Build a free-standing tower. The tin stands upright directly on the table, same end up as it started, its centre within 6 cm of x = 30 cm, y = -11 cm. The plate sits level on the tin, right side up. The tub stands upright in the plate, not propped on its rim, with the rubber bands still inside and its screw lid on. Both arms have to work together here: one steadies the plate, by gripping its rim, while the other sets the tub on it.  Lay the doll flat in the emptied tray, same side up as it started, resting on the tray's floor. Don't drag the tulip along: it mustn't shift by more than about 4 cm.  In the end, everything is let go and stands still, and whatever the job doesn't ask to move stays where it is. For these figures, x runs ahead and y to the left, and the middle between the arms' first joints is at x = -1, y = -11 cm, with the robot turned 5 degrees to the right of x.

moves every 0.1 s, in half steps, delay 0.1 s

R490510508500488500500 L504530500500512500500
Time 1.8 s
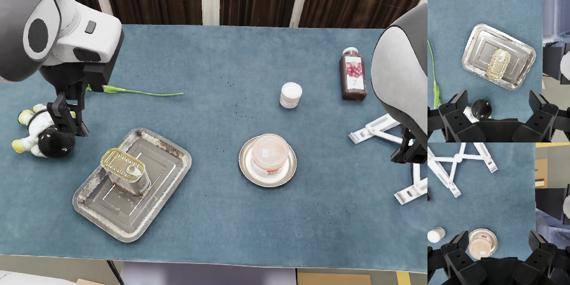C561 R570631325501600502486502401085e554549206 L445634339501600498487498401085e430548223

R481520519500478500500 L506560498500522500500
R473528525500470500500 L510582496500530500500
R467538532498466500500 L512604491500536502500
R466546534498462500500 L514614491498538502500
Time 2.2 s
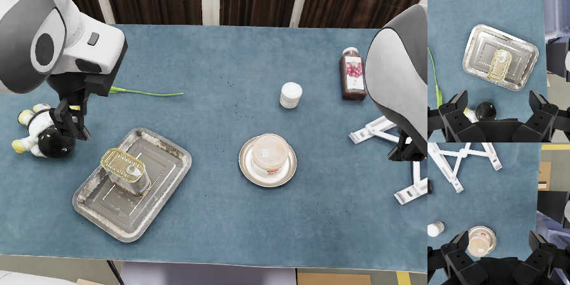C561 R568631327501600503496503400085e555548207 L445639339501600500478500402085e429548223

R468548534498464500500 L512610493498538502500
R468548534498462500500 L510610494498540502500
R470548533496462500500 L506610496498540502500
R471546531498464500500 L506604496498538502500
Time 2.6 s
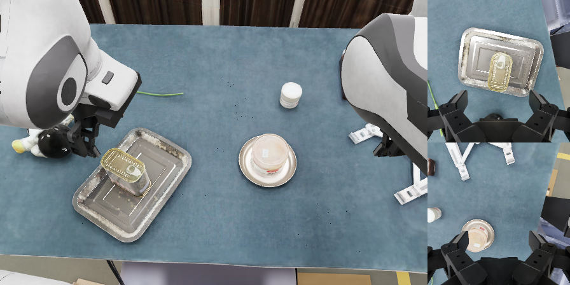C561 R563636331501600503514502401085e558546213 L448654338501600501461501408085e429546229

R471544531498464500500 L504606496496528502500
R472542533498464500500 L504608496496518502500
R472542533498464500500 L502612496496512502500
R481532527498474500500 L500588496496508502500
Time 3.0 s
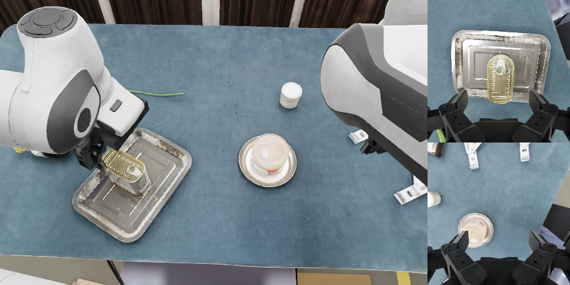C561 R558642335501600502532502405085e559544219 L448667338501600502451502413085e429543238

R478536533498468500500 L500560496496506502500
R472540539498460500500 L498532498496506502500
R464548548498452500500 L500516498498506502500
R458554552496448500500 L500508500498506502500
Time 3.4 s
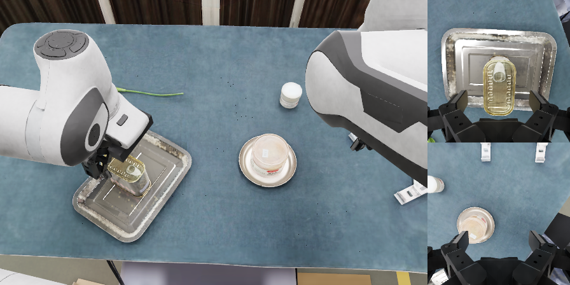C561 R554646339500600503547502412085e560542225 L449676338501600500450501413085e431541247

R457558554496446500500 L500506500500506502500
R457560556496446498500 L500506500
R459560556496446498500 L500506500
R459558556496448498500 L500506500
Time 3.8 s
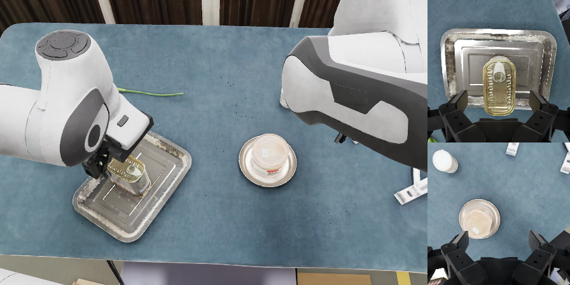C561 R547653345500600502569502428085e560540236 L449676338500600501449501414085e431541247

R459558556498446498500 L500506498
R459558556498446500500 L500506498
R461558554498446500500 L500504500
R460560552498448500500
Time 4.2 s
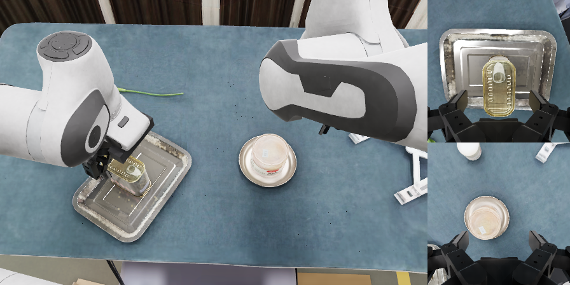C561 R541660351500600501586501450085e558540247 L449677338500600500448500415085e431541248

R464564548498448500500
R466566544498448500500
R474568533498462500500
R481564527498478500500
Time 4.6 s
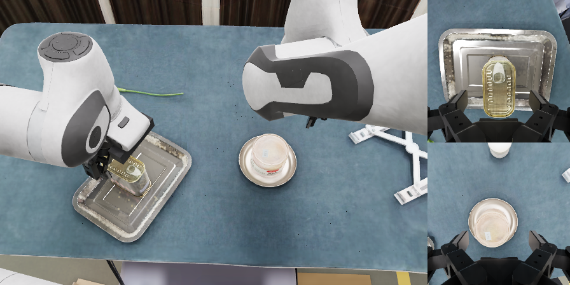C561 R536668357500600501597500474085e556542258 L449677338500600500448500415085e431541248

R487558521498490500500
R489550517498494500500
R491540514
R491534514
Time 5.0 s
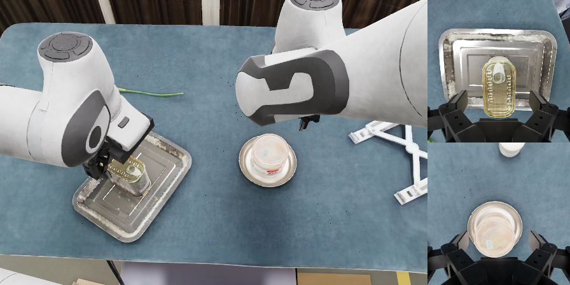C561 R534675358501600500598499480085e554543265 L449677338500600500448500415085e431541248

R491530512
R491528512
R492530510
R492530510
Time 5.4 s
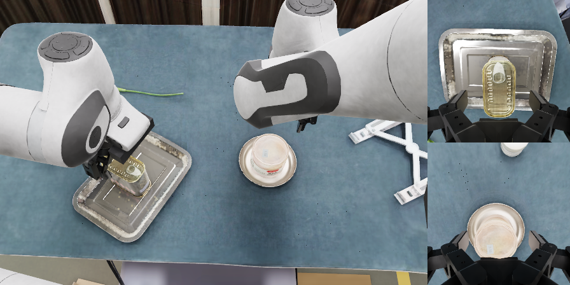C561 R533678359501600500598499480085e553544268 L449677338500600500448500415085e431541248

R492524510
R492518508
R492514508
R492512508
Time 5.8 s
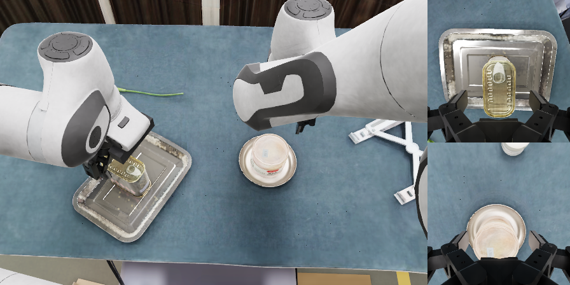C561 R533680359501600500598499481085e553545270 L449677338500600500448500415085e431541248

R494510508
R494512506
R494512506
R496510504
R498506502
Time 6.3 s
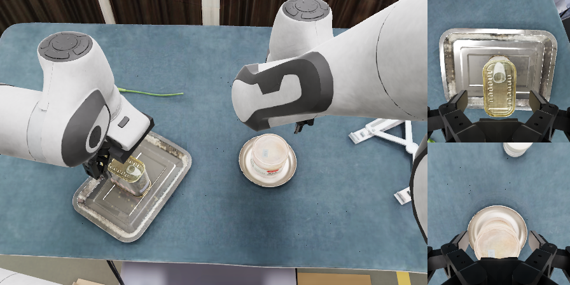C561 R533681360501600500598499481085e552545271 L449677338500600500448500415085e431541248

hold
hold
R500496500
R500496498
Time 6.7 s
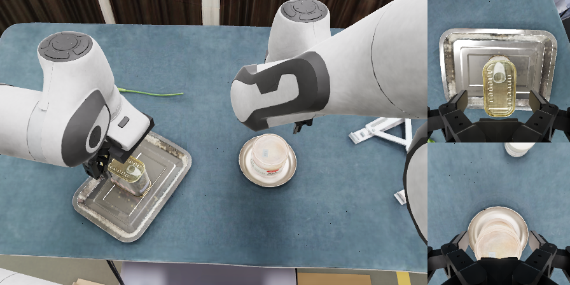C561 R532682361501600500598499482085e552546272 L449677338500600500448500415085e431541248

R500496498
R502496498
R502496498
R502496498
R502496498
R502496498
R500524496 L498520498
R498546496 L496538498500498500500
R498560496 L496550498
